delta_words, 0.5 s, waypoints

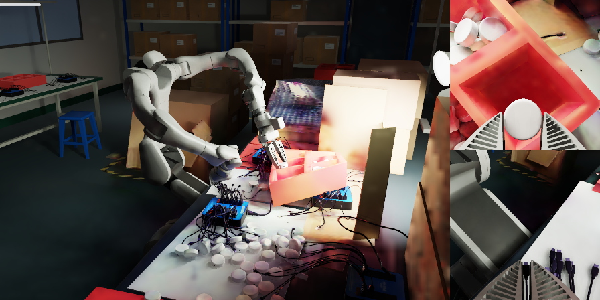R -53 808 1750, -24 68 69, 94 0 33, 8. L 252 671 1662, 38 88 -29, -68 5 -73, 48. Camera 845, 0 34 94, 100 0 0

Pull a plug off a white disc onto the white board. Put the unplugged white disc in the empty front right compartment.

R left 2 down 9 tipaway 0 close 8 L right 44 down 36 near 36 tipaway 0 close 43
